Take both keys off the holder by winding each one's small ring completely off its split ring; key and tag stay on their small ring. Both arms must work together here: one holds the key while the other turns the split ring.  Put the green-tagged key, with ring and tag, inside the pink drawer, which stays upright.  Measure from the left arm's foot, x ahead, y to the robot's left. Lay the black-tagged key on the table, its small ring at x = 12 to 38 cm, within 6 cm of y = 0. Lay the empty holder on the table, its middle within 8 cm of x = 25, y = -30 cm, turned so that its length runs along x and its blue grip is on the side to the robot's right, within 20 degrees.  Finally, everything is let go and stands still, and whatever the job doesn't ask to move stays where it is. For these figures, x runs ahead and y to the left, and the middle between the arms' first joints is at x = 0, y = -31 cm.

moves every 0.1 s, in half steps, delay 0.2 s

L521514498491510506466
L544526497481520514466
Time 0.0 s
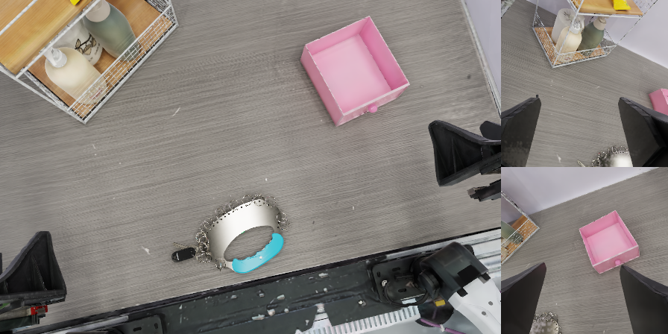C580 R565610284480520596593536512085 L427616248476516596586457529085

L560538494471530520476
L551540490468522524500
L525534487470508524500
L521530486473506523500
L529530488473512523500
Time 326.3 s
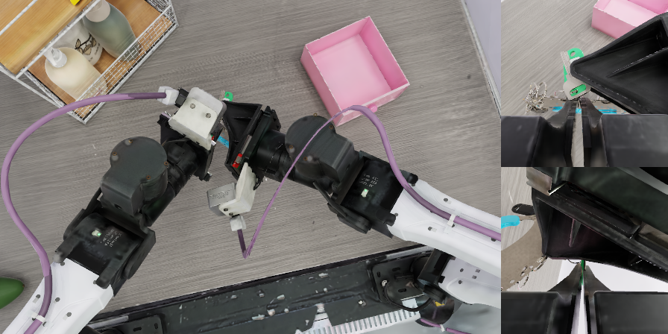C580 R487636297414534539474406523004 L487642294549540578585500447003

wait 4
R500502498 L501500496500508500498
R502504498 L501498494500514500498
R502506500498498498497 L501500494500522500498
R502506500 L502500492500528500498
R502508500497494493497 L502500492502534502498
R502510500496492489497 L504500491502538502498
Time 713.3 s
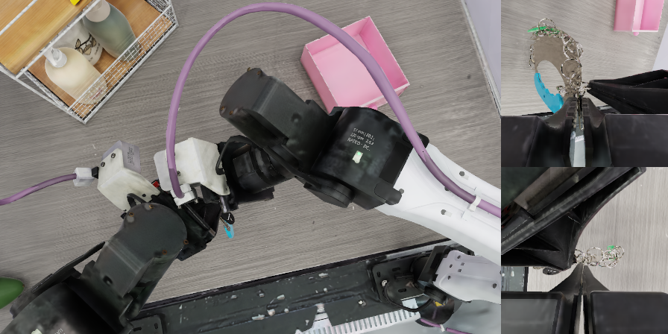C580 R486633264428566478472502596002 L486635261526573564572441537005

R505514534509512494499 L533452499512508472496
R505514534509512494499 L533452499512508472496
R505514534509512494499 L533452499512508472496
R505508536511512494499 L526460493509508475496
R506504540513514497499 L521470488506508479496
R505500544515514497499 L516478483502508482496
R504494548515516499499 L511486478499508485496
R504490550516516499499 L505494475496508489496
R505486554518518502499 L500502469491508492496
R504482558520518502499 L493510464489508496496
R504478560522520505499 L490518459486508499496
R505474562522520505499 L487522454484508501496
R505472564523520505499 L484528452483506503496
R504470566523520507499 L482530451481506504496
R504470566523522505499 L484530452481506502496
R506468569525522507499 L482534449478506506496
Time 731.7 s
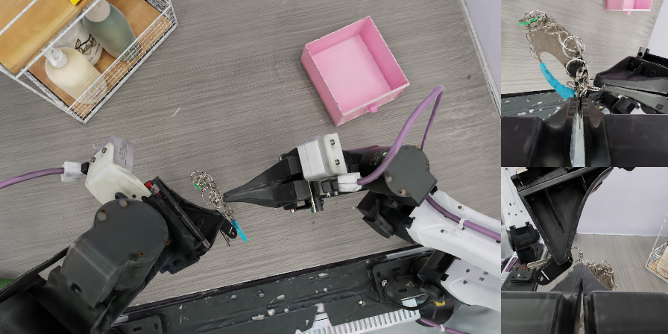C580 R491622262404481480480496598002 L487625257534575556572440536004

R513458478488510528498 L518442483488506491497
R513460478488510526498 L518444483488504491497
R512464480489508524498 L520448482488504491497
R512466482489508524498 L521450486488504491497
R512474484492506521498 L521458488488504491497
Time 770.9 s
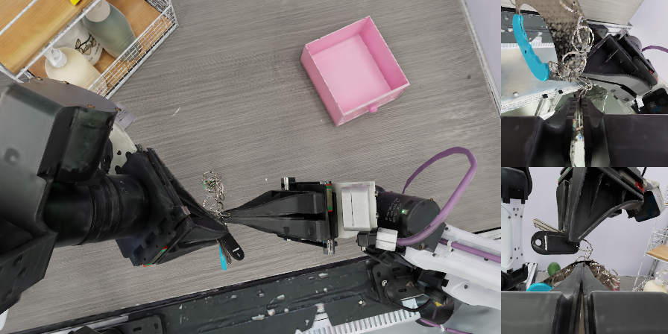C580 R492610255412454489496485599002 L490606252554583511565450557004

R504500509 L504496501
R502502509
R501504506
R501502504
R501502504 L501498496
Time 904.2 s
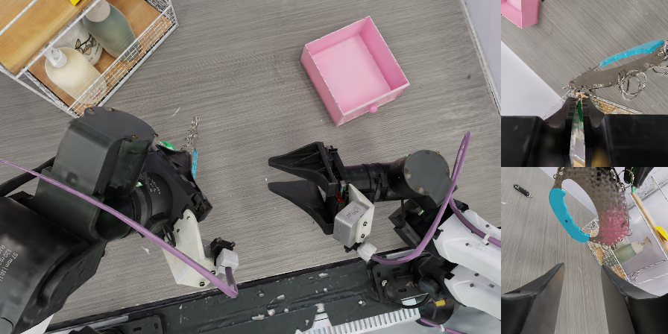C580 R507641271400498491495428569043 L479623273544586527441550437005

R498492502
R500494502
R500494502
hold
hold
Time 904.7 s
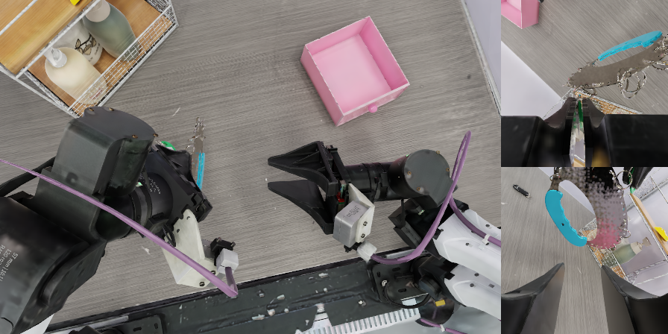C580 R506641271400498491495428569043 L479623273544586527441550437005

hold
hold
hold
hold
hold
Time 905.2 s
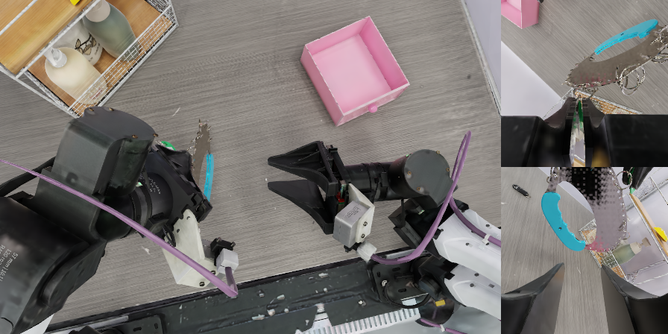C580 R506641271400498491495428569043 L479623273544586527441550437005

hold
hold
hold
hold
hold
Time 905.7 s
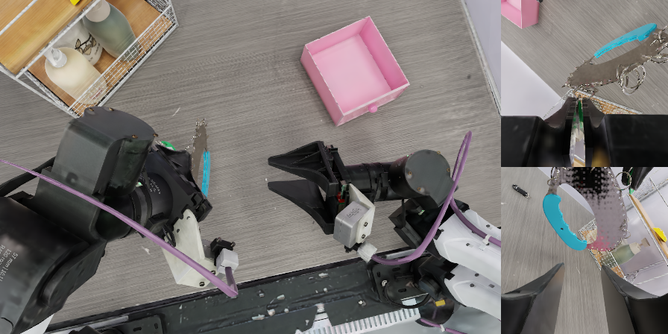C580 R506640271400498491496427569043 L479623273544586527441550437005

hold
hold
hold
hold
hold
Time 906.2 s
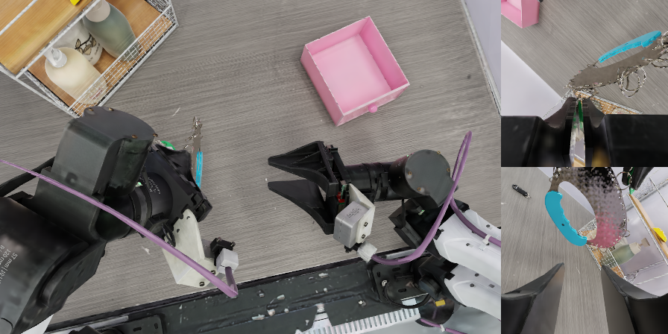C580 R506640271400498491496427569043 L479623273544586527441551437005

hold
hold
hold
hold
hold
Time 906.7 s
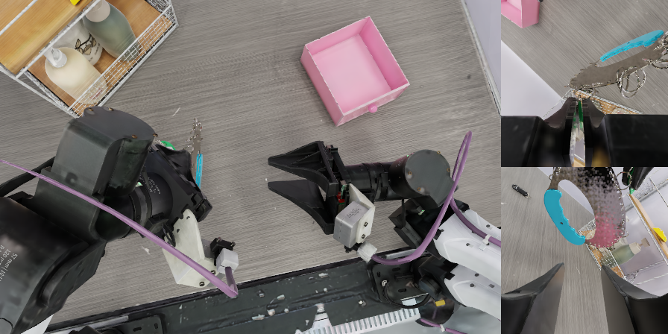C580 R506640271400498491496427569043 L479623273544586527441551437005

hold
hold
hold
hold
hold
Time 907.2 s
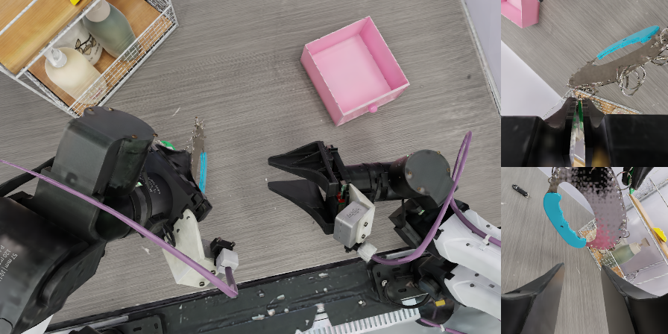C580 R506640271400498491496427569043 L479623273544586527441551437005

hold
hold
hold
hold
hold
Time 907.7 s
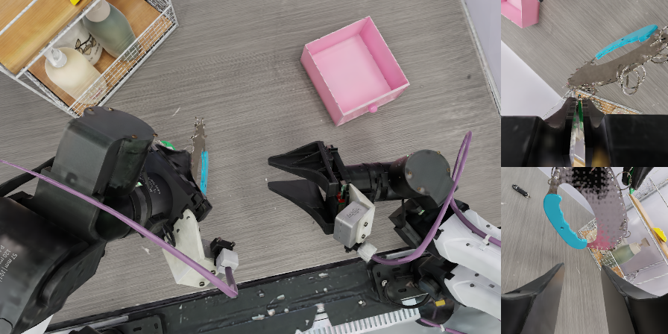C580 R506640271400498491496427569043 L479623273544586527441551437005

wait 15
R507492497494502499466 L502502498494494501496
R516482493488504498466 L503504496490488500496
R521476490483506494475 L504508493484482501496
R523480488475506491500 L506522491477476501496
R520494492468508487500 L507532487471474502496
R520508494461508484500 L507536487469470502496
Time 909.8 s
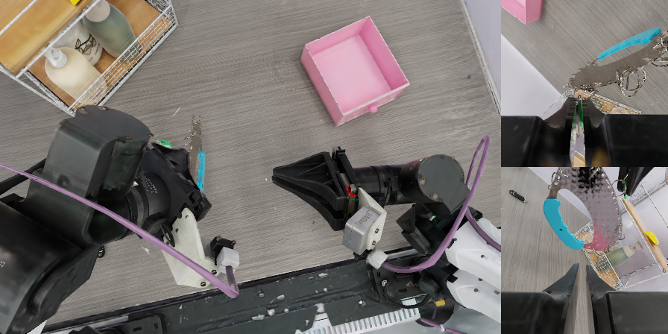C580 R508636270400496491497426568010 L479621273545585529444552436005

R518512494459508481500 L505532485469468502496
R519510496459510481500 L507530485469466502496
R517506495461512482500 L508530483467462503496
R517508495461512484500 L506532483467460503496
R515510495461512484500 L506534481464458505496
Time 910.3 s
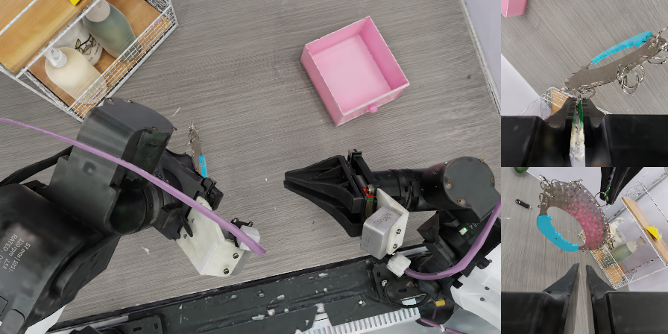C580 R512628267400498494497435576010 L480623272541588524456542421005

R515510495461512484500 L504532480464458505496
R513506495463510484500 L505530478467456503496
R514504493464510484500 L505530478467454503496
R512504492464512484500 L503530476467454503496
R512504492464512484500 L505528477467452503496
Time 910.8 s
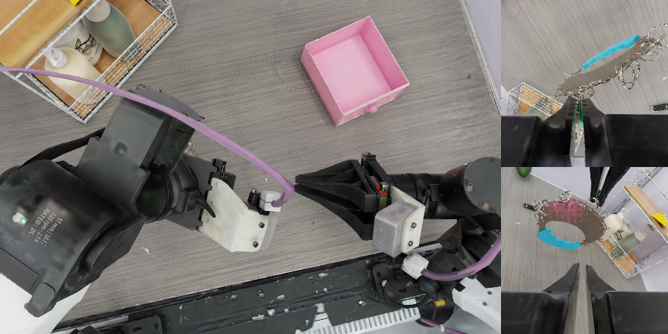C580 R515624266400503499498446584010 L482625270537591519475530408005

R508502491464512484500 L507526477467452503496
R504502489464508484500 L507526475467450503496
R503502486464508484500 L507522475467450501496
R503500484466508487500 L507520475467448499496
R501498484468508487500 L507518475467448499496
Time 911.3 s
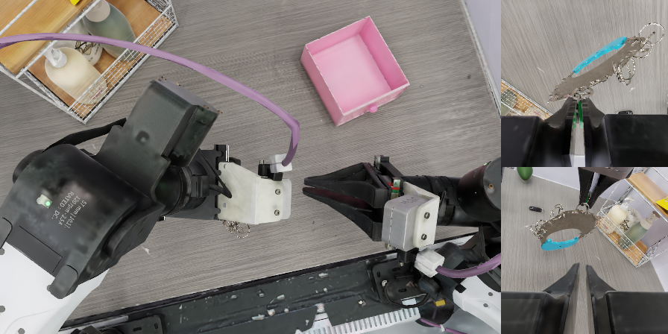C580 R517619264400508504500458591010 L483627268534593516501516401005

R499496484470508488500 L509516475468448497496
R497492483470508488500 L509514475468448495496
R497488483472508488500 L510512473469448493496
R495490485472508488500 L512508472467448491496
R495494487470508486500 L514506474468448489496
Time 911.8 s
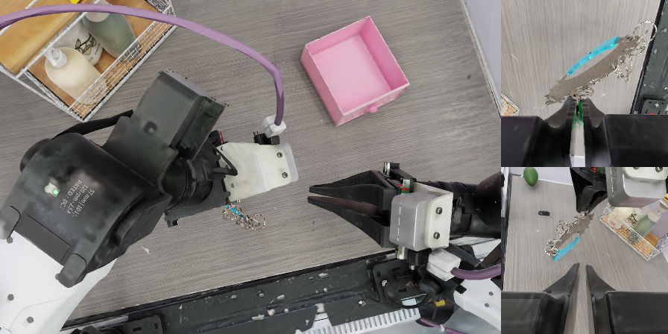C580 R517612261401512506502468595010 L484626266533593514529504404005

R492498488470508486500 L516502475466448485496
R492498490470510486500 L515502477464450484496
R492498490472510486500 L515496477465450482496
R492498490472510486500 L513492478465450480496
R492498490472510486500 L513490478466452478496
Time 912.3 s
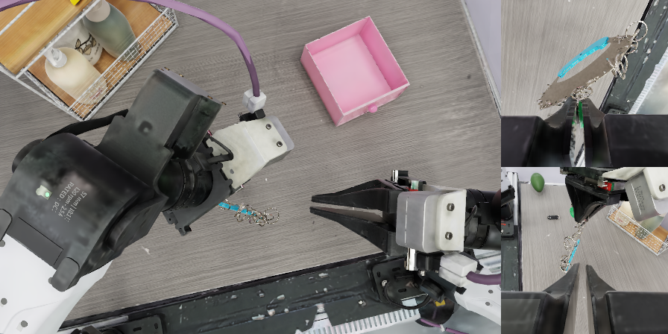C580 R517607258401515507504478597010 L486625263536592513551492415005

R491500492472510486500 L513486478466452478496
R491502492472508486500 L515480477466454476496
R491504494474508488500 L516474475467456475496
R491508494474508488500 L516468475467458473496
R491510492474508488500 L514462474467458471496
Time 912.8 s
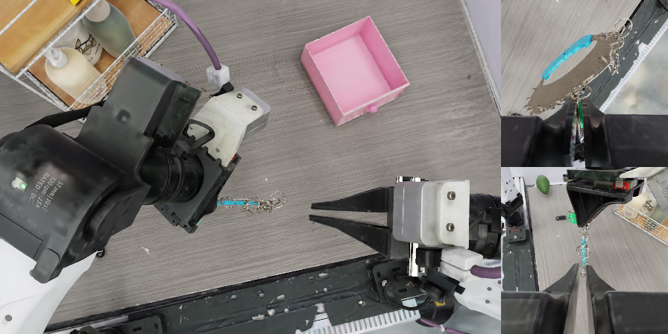C580 R516602256403521509507490599010 L488622261544589510572472436005

R491510494480506490500 L514456474470460469496
R491510494485504493500 L516456475470464469496
R491510496489504494500 L516456475468466469496
R489510496493502494500 L517458477467468471496
R489506496495502495500 L517460479467470471496
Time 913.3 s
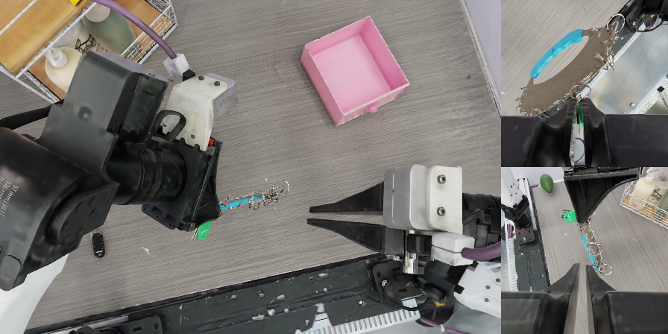C580 R515601255404525510510499599010 L489617259553584509579454459005

R488506498495502497500 L517460479469472473496
R490506498495502497500 L514464481474480476496
R490506498495502497500 L514466482478484479496
R490506498 L512470484477486481496
R490506498 L512470484479486481496
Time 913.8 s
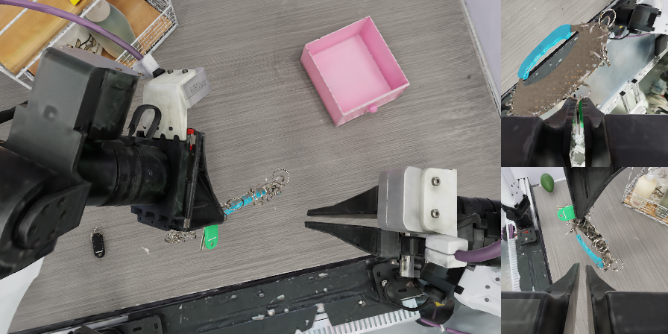C580 R514601254404526511511500599010 L490612257562578507578441480005

R490506500 L510470484477486481496
R490506498 L510470482477486481496
R490506498 L508470481479488481496
R494504499 L508476483483492484496
L505480485486494487496
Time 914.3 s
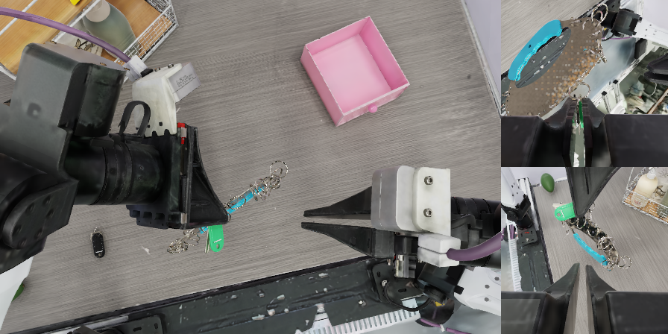C580 R513601254404527511511501599010 L492609257566575506575434491005

L505486487490498490496
L504490489491498492496
L504490489491500492496
L504490489491500492496
L502492488493500494496
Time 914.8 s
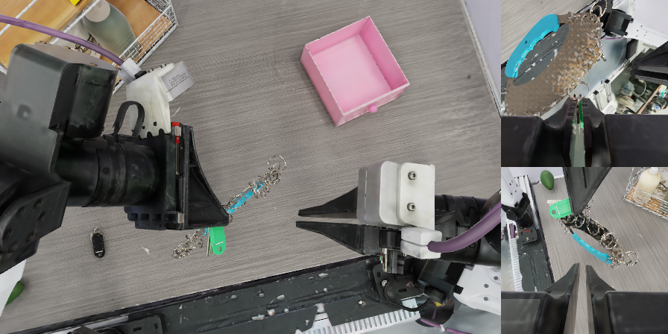C580 R512602254405529511512502599010 L492607256568573506573432495005

L502494490495500497496
L502498492
L501500496
hold
hold
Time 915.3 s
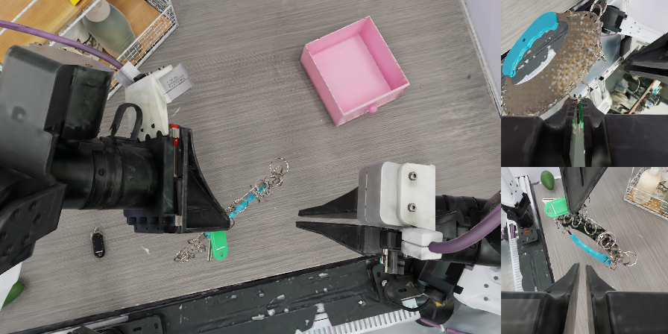C580 R512602254405529510512502599010 L492606255571571504571429498005

hold
hold
hold
hold
hold
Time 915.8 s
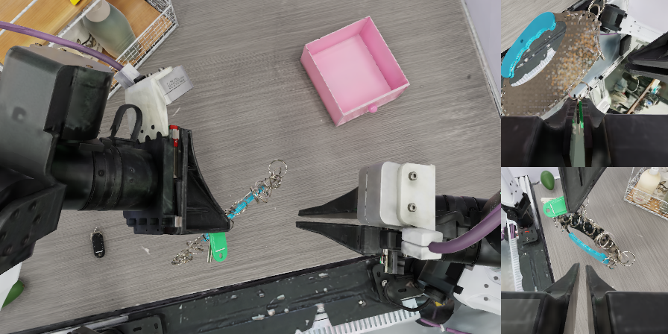C580 R512602254405529510512502599010 L492606255571571504571429498005

hold
hold
hold
hold
L500504502
L500504502
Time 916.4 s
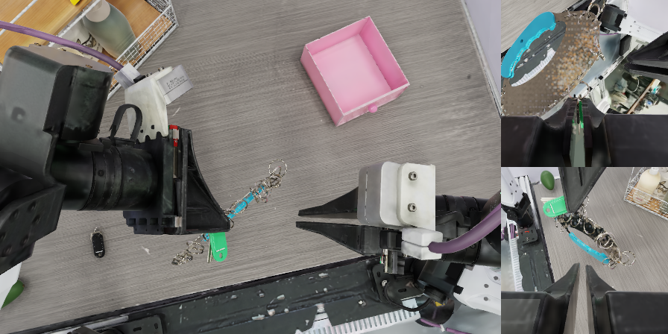C580 R512602254405529510512502599010 L492605255571571504571429498005

L500504502
L500504502
R491500502500496498500 L500504502
R485502503500492498500 L500504502
R478502506500490498500 L500504502
R474502505500486498500 L500504502
R472504508503486496500 L500504502
R472500508504486499500
R474498507504484499500 L500504502
R476494507504484501500
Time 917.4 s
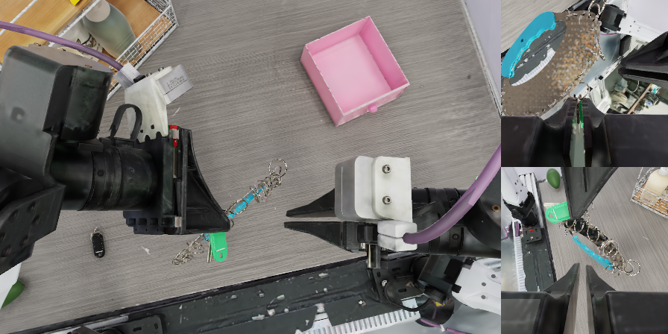C580 R508603254405532505506504600010 L492605255571571504571429498005

R476490507505484503500
R474496507504484501500
R476498507504484501500
R476496507506486501500
R482496506506488501500
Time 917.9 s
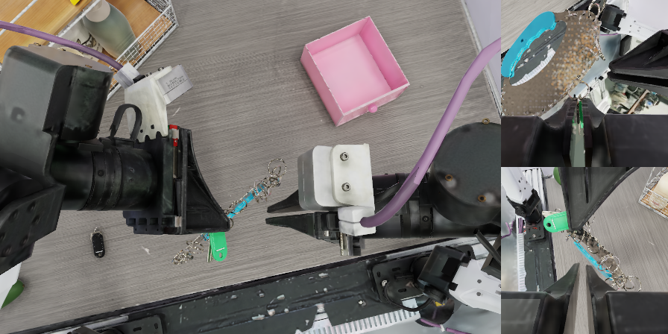C580 R503603255406534498499504600010 L492605255571571504571429498005

R482496506506488501500
R484496509504488501500
R484498507504488501500
R489502504502490500500
R495502503502494500500
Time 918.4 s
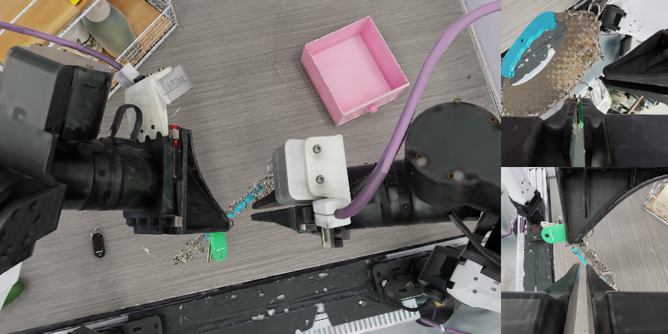C580 R499603256406534493494503600010 L492606255570571504571430498005

hold
R501498504
R501498504
R501500504
hold
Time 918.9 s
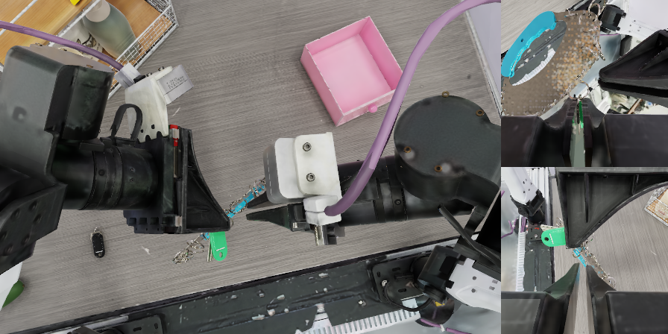C580 R498603256406534491492503600010 L492606255570571504571430498005

hold
hold
hold
hold
hold
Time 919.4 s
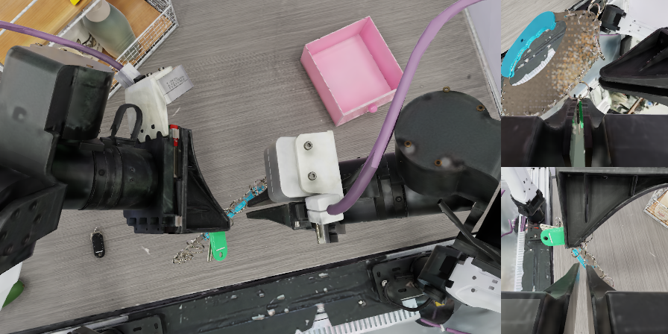C580 R498603256406534490490502599010 L492606255570571504571430498005

R499504504498500508500
R497508504499498514500
R495512505498496520500
R494512501497496526500
R492502498496496530500
R490496498497496532500
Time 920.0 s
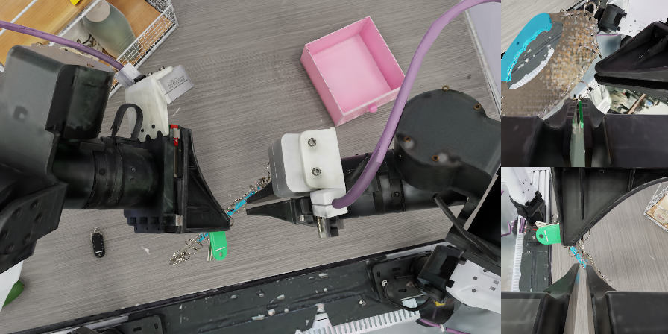C580 R498605258405530489489502599010 L492606255570571504571430498005

R489492496498496530500
R489492496498498528500
R489494496497498526500
R489496496495500523500
R489496496496500518500
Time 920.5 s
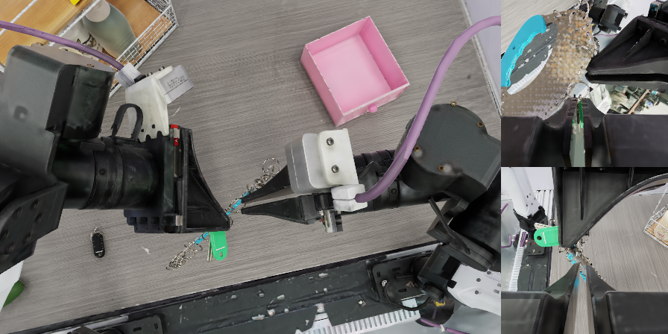C580 R497606258402516486487501599010 L492606255570571504571430498005

R491496496496502511500
R493496496496502507500
R492502498497502505500
R491508496
R489512496
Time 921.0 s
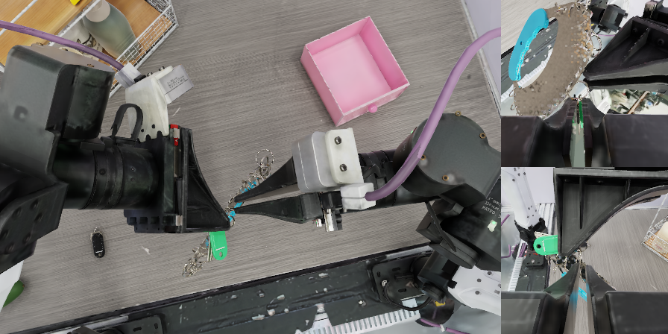C580 R495605258401508486486500599010 L492606255570571504571430498005

R491514496494502499500
R493518496494502499500
R494518499494504499500
R495516497494504499500
R494516499494504499500
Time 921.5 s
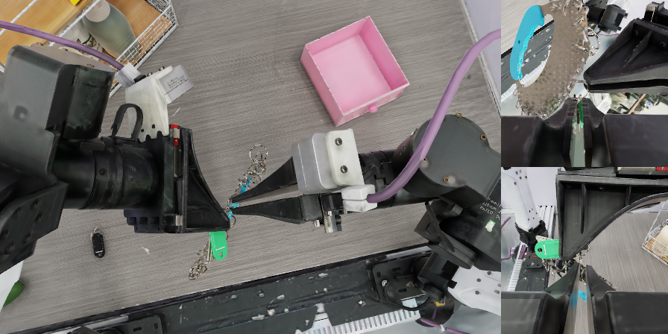C580 R494604258401506486485499599010 L492606255570571504571430498005

R496514499494502499500
R498508502
hold
hold
hold
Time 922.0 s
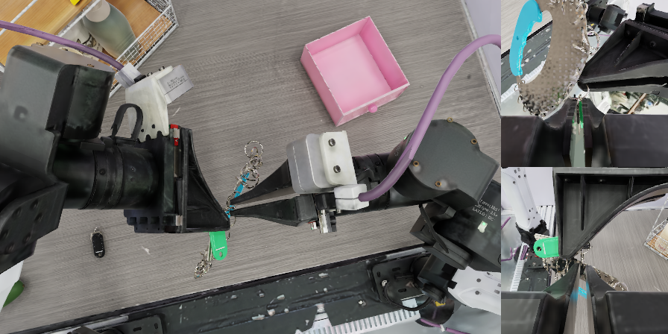C580 R494606257401507486486502599010 L492606255570571504571430498005

hold
hold
hold
hold
hold
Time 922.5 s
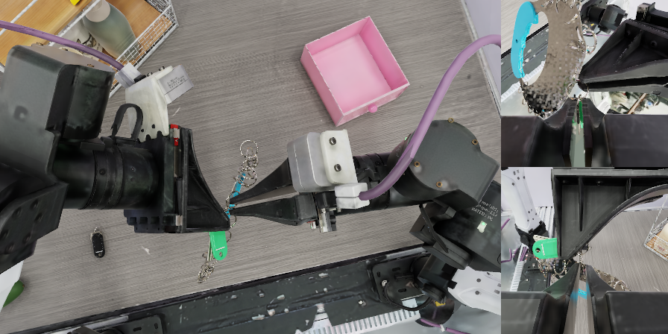C580 R494605258401506487487502599010 L492606255570571504571430498005

hold
hold
hold
hold
hold
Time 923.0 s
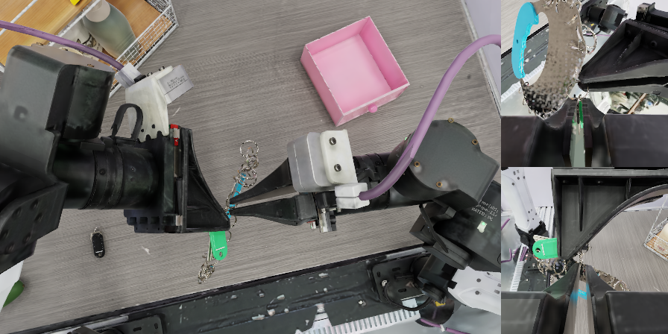C580 R494605258401506487487502599010 L492606255570571504571430498005

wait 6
R500502500500500498490
R500502500500500498490
R500502500500500498495
hold
hold
hold
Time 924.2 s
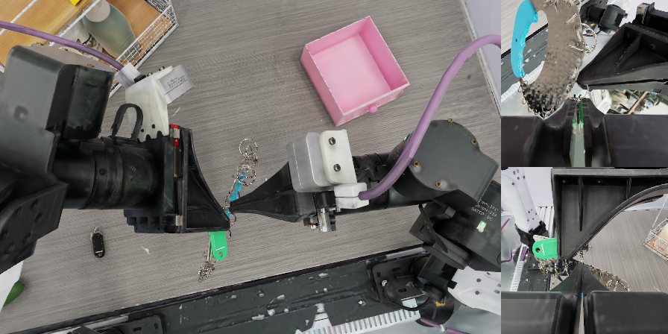C580 R494606258401506487487502599002 L492606255570571504571430498005

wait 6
R500502500498502500498 L500500500502498498496
R500500500498506500498 L500500500506496499496
R500500498500508500498 L502500500511494498496
R500496500502510502498 L502496500516494499496
R502490500503512505498 L501492504523490499496
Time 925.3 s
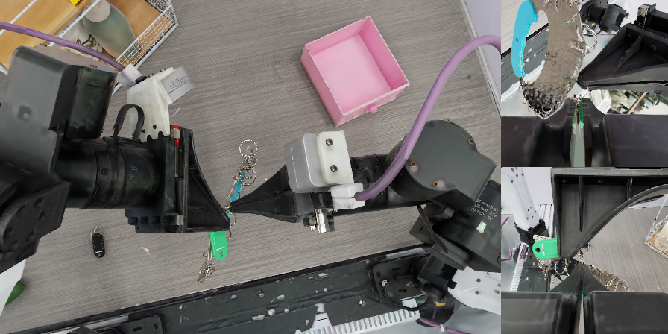C580 R494606257401508487487503599002 L492607255570571503571430499005

R504488503503514505498 L505490505525490499496
R505490503501516504498 L507492506527490499496
R505490503501518506498 L507492508527490499496
R505492507501518506498 L508494510525488499496
R505492507501520506498 L508496512525488499496
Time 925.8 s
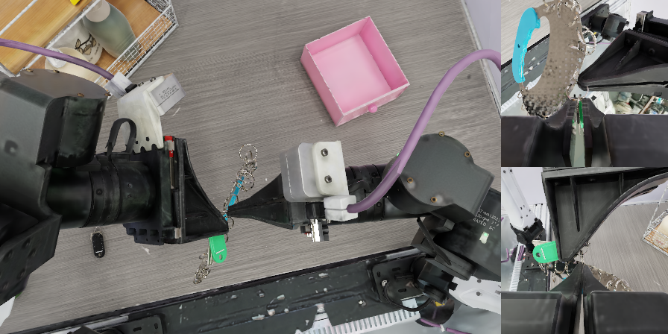C580 R493607256401509491491503600002 L492607254570571511571430496005

R504492509501518506498 L510496512525488499496
R506492509501520506498 L509496514524488501496
R506490509500518508498 L509494514522490501496
R506490509500518508498 L507494516520490500496
R504490511498514508498 L507494514516492499496
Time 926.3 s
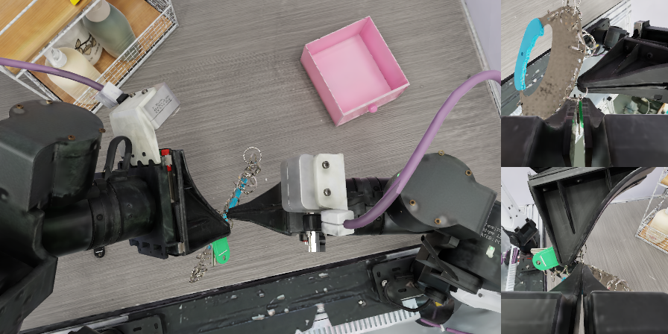C580 R493607256401510499499502600002 L492608254569569523572431491005

R504490509498510508498 L505494513513492499496
R504488509498508508498 L506494511511494498496
R505488507498506508498 L506494509511496498496
R503488505500504508498 L504492509510496500496
R502486502500502508498 L503492507508496500496
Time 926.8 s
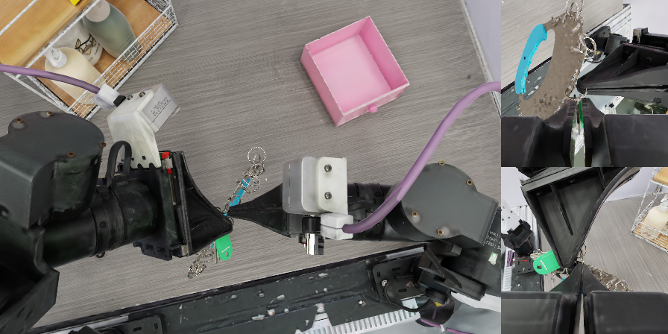C580 R493607256401511504504502600002 L493608255568568528572431490005

R499488504503502507498 L501492506506498499496
R499490504 L499494504
R500492502 L500498502
R500494500 L502500502
R500496500 L502500500
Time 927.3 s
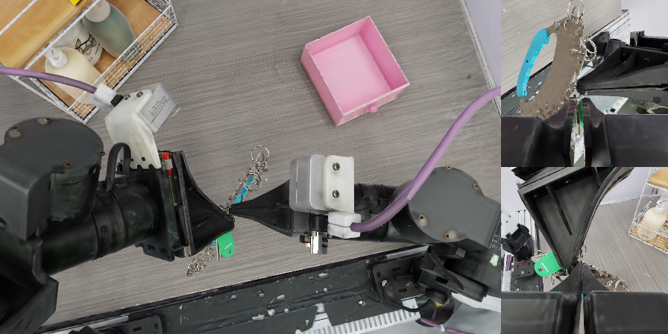C580 R494606257401508506506502600002 L493607256568567531572432488005

R500496500
R500496500
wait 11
R500496500501500494498
R500496500501500486498 L500502500500498500496
R498496500501500478498
R498496500500500469498 L500502500502496500496
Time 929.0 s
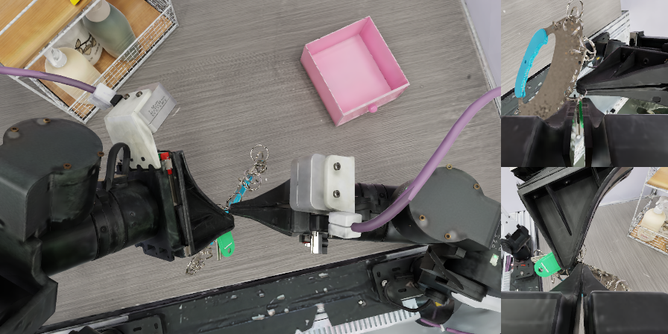C580 R494606257401508506506502600002 L493607256568566532572432488005

R498500498500500463498 L498504502
R499504494500500459498 L496506499500494502496
R500506492501498457498 L495508497502494502496
R500506492501498455498 L497508495502494502496
R504506493501498455498 L499508496
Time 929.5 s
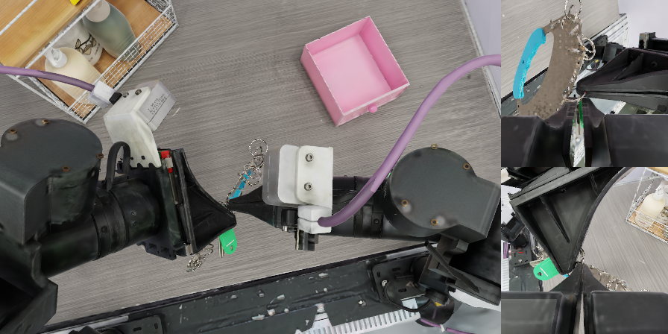C580 R493605258403524507507500600002 L493606256568565534572431488005

R504504493503500456498 L500506498502494500496
R505504495503500458498 L500506500
R505504495505500458498 L500506500
R505500497504500462498 L500502500502496500496
R507498495504500462498
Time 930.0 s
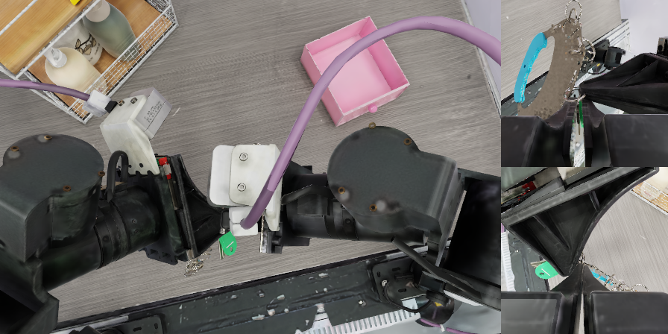C580 R492605258413548506506499600002 L493608256566565537573432489005

R507500495503500466498
R505498495504500470498 L500500498502498498496
R505500495505498478498
R505500495505498487498
R505496495503498495498
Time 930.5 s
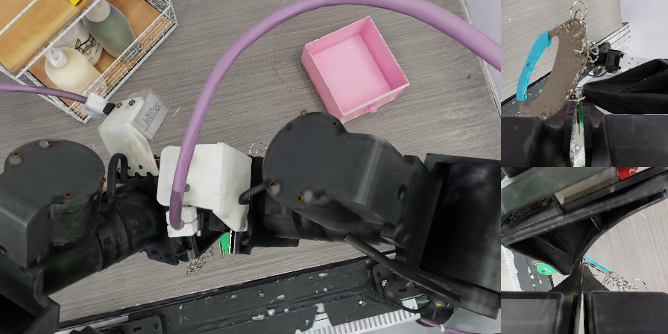C580 R492605258424565507506497600002 L493608256565565539573432490005

R505496497
R502496498
R503496496
R503496496
R503498496
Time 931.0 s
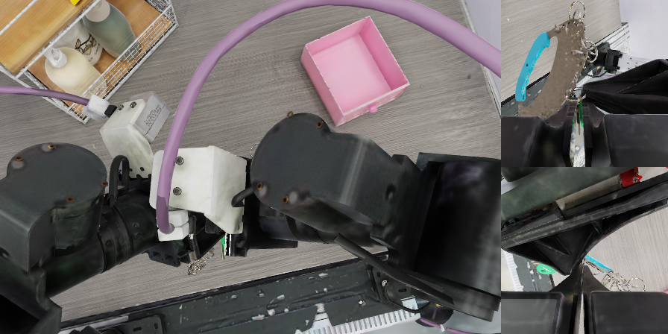C580 R492605257426567507506497600002 L493608256566564539573432490005

R501500496
hold
hold
hold
hold
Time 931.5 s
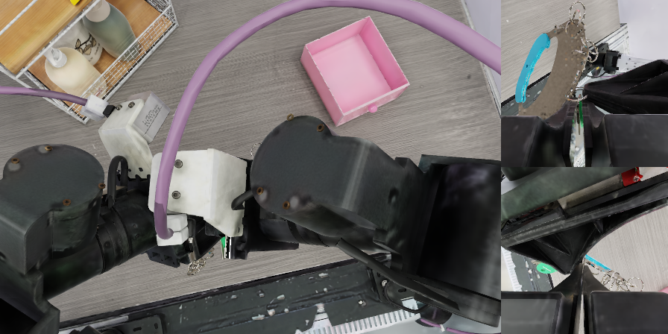C580 R492605257427567508506495600002 L493608256566564539572432489005

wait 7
L498500500495504495496
R500500500500500498498 L500496498492508488496
L501494496486514479496
R500498502501500496498 L503494496483520474496
L505494495482526470496
L509492496483530466496
R504504501501502494498 L511492494483532466496
